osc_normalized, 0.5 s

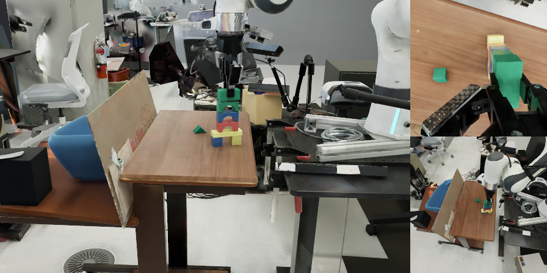R 491 96 162, 0 -1 -100, -32 95 -1, 29. Camera 463 1219 428, 8 -94 -34, -100 -9 0

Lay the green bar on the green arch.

[0.001, -0.001, 0.001, 0.000, 0.000, 0.000, 0.99]
